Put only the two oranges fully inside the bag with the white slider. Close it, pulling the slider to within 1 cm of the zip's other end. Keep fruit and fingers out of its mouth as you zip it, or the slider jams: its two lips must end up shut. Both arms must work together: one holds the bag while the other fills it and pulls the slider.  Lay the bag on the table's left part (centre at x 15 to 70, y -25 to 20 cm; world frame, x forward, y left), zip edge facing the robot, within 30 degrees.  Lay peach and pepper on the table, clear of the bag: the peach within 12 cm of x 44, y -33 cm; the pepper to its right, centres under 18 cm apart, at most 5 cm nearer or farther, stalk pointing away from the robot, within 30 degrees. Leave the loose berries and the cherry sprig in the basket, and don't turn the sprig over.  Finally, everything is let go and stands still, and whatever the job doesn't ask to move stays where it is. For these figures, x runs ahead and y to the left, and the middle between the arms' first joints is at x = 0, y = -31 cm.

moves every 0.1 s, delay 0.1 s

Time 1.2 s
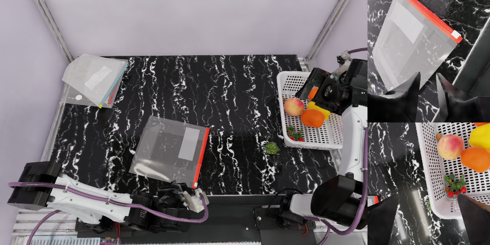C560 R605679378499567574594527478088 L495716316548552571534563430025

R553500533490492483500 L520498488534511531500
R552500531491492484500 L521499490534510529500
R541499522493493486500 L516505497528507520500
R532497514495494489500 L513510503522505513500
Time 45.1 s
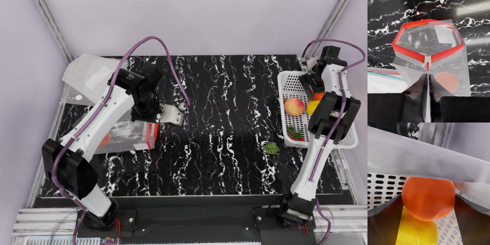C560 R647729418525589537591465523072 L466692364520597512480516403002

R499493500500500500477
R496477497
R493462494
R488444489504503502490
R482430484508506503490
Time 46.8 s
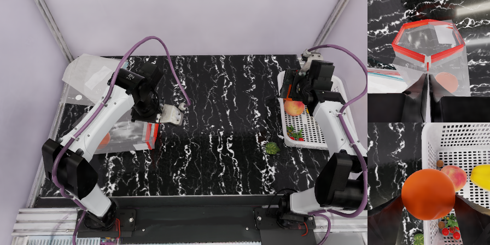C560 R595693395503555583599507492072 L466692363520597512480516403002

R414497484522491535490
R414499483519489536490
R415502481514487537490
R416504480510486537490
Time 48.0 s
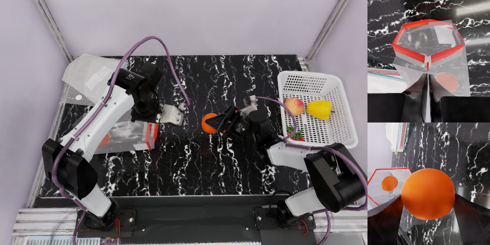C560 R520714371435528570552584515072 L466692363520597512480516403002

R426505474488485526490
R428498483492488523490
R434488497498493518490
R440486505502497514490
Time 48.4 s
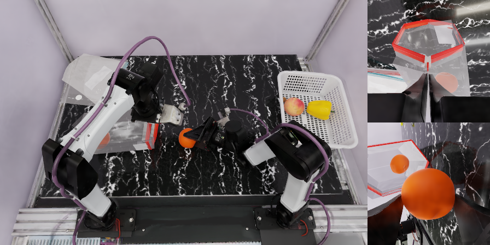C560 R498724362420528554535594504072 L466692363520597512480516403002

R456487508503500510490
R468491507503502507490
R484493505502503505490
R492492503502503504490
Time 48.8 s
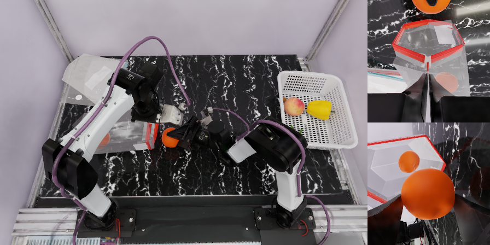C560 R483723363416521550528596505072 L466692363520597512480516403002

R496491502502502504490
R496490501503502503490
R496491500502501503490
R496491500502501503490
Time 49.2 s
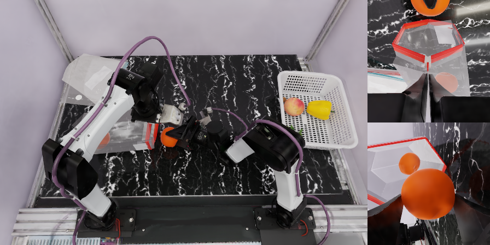C560 R483723364417521551527596505072 L466692363520597512480516403002

R497492501502501503490
R497493500502501502490
R498495500
R499498499
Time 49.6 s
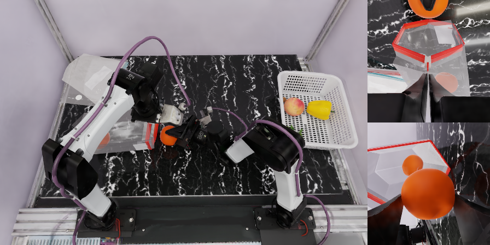C560 R482722364417518553525597506072 L466692363520597512480516403002

hold
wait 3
R496500501
R492499502
R482500504
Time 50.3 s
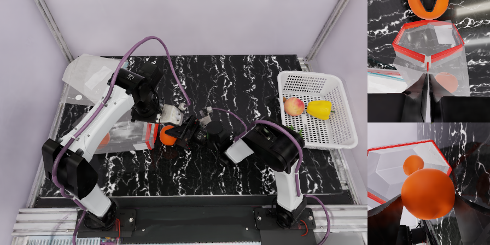C560 R482721364417517553525597507072 L466692363520597512480516403002

R474503504
R468510505497500498490
R466515506496500496490
R466518507496501496490
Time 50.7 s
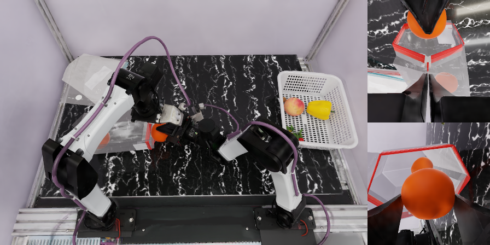C560 R472717366416512552521597510072 L466692363520597512480516403002

R466518507496501495490
R469518506496502495490
R471518505495502495490
R479517504495502495490
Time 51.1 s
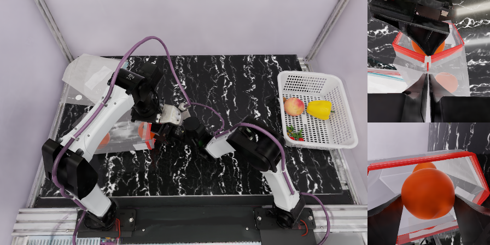C560 R460717368415512552521597511072 L466692363520597512480516403002

R485518503495501495490
R494518502496501495490
R498516501497501496490
R501516500497501496490
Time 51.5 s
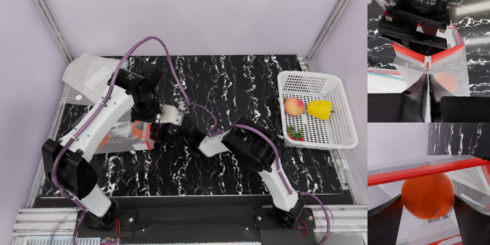C560 R455718369416514553521597509071 L466692363520597512480516403002

R501515500497501496490
R501515499497500496518
R501515499497500496518
R500513499497500497516
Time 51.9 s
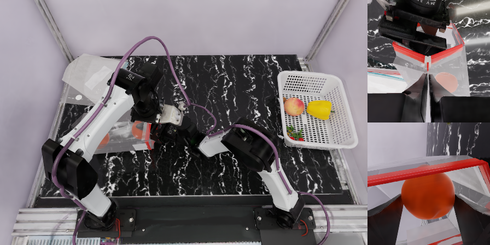C560 R455719369417515553523597508079 L466692363520597512480516403002

R500508499
R499502499
hold
hold
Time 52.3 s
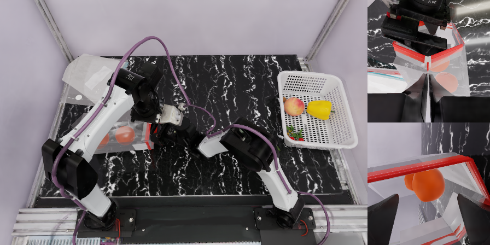C560 R455722369417518553525597507088 L466692363520597512480516403002

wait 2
R507499499
R513499498
R528498494
R542496489
R556492486500500499500 L500498500501500499499
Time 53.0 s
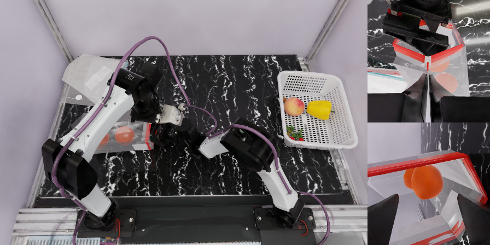C560 R458723367417518553525597506088 L466692363520597512480516403002

R561487485500500499500 L499497499502500498499
R563481481501501500500 L493488492505499494499
R563474479502502501500 L487480485508498490499
R563471477504503502500 L480469477511497485499
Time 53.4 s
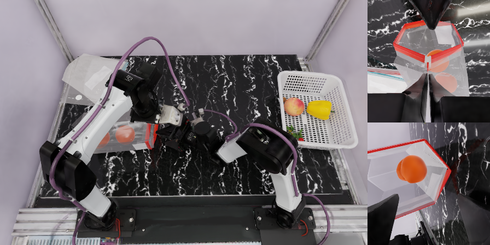C560 R477724363421525555530595500088 L465691362522596514481518404002

R564472476504504502500 L477462473513497482499
R557477480504505503460 L476461475512496477499
R550482483503506503460 L477463479511496473499
R532487491502506504460 L479465486508496467499
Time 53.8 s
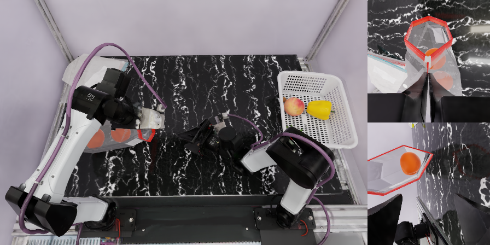C560 R496717357424524561529596498063 L456678354538587532494536407002

R520491497500506505479 L483466491507498463499
R510492503499507507483 L492472494505501465499
R507493506498509507493 L501477495504505468499
R506494507498510508500 L518489500506508477499
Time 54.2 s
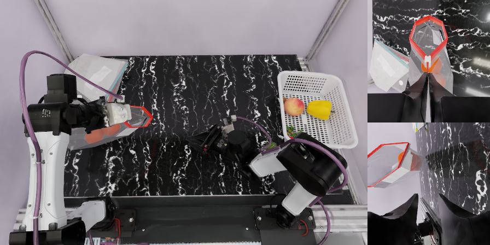C560 R501715356426522564526597496029 L445667353556568547519545413002

R504497507497510508500 L530498505508508484499
R503499507497510508500 L539510513512507490499
R503498507497509508500 L541513521515503493499
R503495508498510508500 L536517531519501495499
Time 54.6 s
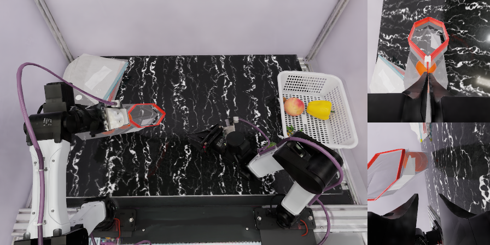C560 R501714359431520570519598490029 L452669352568556547518549415002

R502492509498510509500 L529520540522499497499
R501492509498510510500 L520527546525500498499
R500491510498509510500 L517530548528502499499
R500490511499510511500 L514530546531507499499
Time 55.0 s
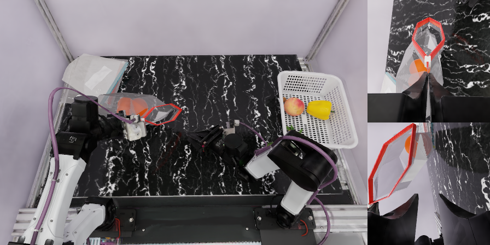C560 R500715361436520574513598485029 L462681358572547550515561422002

R499487512500510511500 L515527545534512500499
R498487511500509511500 L516524543537519500499
R497488511500509511500 L518522539538524499499
R490489509500508510500 L516520534539527497499
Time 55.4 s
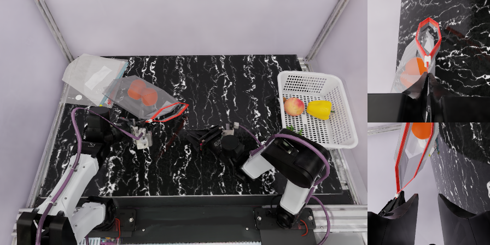C560 R499714364441518579505598481029 L466698368578537551507575434002

R483492507501506508500 L516518529539530496499
R475495505501504506500 L516515523538531494499
R471497504501503504500 L515515518537531493499
R471499504501503503500 L513508511532526493499
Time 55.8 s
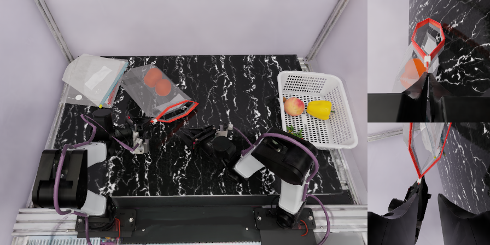C560 R492714365443515581498598480029 L469712377590523538496589454002

R472500503501503502500 L510503507526521494499
R480503503500503501500 L507492505520514496499
R487505503500503499500 L504489503514509498499
R495505503500503499500 L502491502509505499499
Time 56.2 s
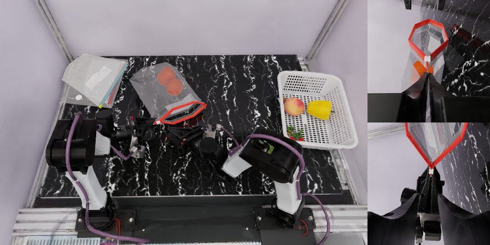C560 R482713365443512581495598482029 L472715378596512525494596473002

R500504502 L501494502505503499499
R503504502 L500496503503502499499
R503502501 L500497503
R502502500 L499499503
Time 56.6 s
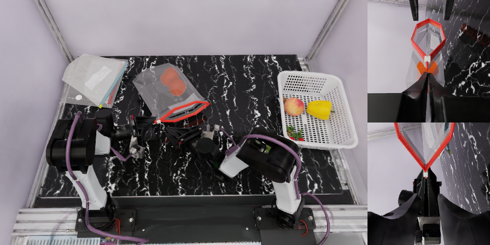C560 R481714366444512582495598482029 L472713378597510522494598479002

R502502500 L500502502
R502502500 L500503500
R502502500 L500503500
R501502500
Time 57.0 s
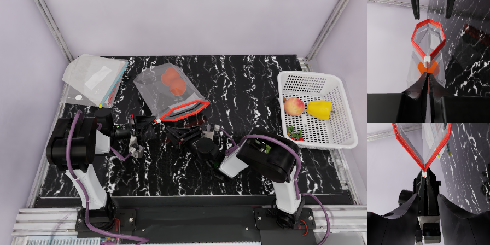C560 R481714366445512583495598482029 L472713379597510521495598480002

R501502499
R501502499
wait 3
R498500502
R495500504499499499500
R488498510499497499500
R481496516499496499500
R475495520500494499500
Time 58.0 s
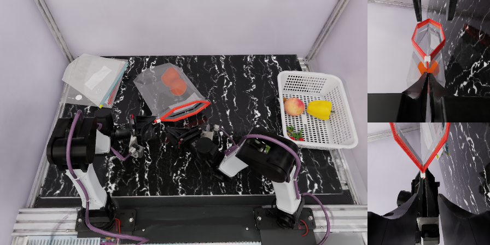C560 R480714367445513583496598482029 L472713379597510521495598480002

R476497523500494499500
R480502522499495498500
R483504520499496497500
R487503514499497498500
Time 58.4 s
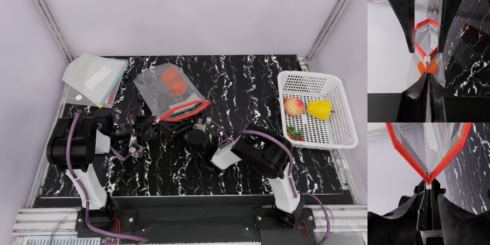C560 R473713373443513581496598481029 L472713379597510521495598480002

R490501511500497498500
R494500508
R496498507
R498497506
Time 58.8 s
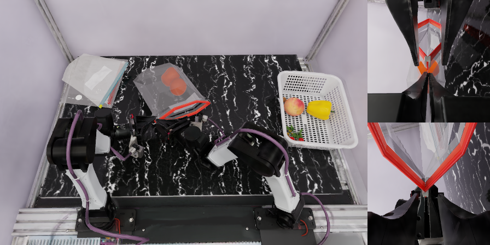C560 R471715375442515580497598480029 L472713379597510521495598480002

R498496505
R498495505
R498495505
R498496504
